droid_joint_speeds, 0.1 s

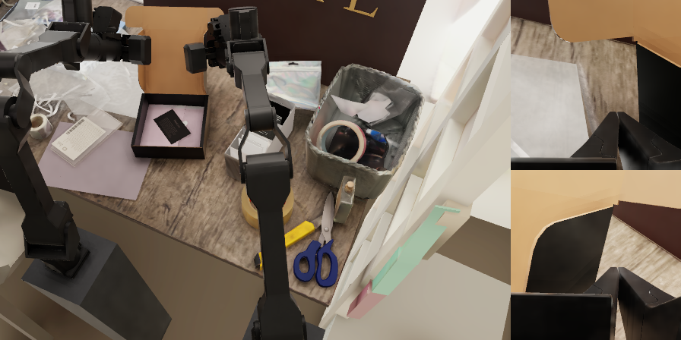R joints 29 144 124 -14 -24 0, 554 156 118, 47 72 -51, 74 -64 -22, 0. L joints 19 106 71 -9 24 2, 486 322 118, 76 -17 -63, 0 -97 26, 0. Camera -137 -240 882, 47 19 -86, 38 -92 0

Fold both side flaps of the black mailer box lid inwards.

[0.05, 0.06, 0.12, -0.06, 0.03, 0.03, 1.00, -0.06, 0.03, 0.11, -0.04, -0.02, -0.04, 1.00]
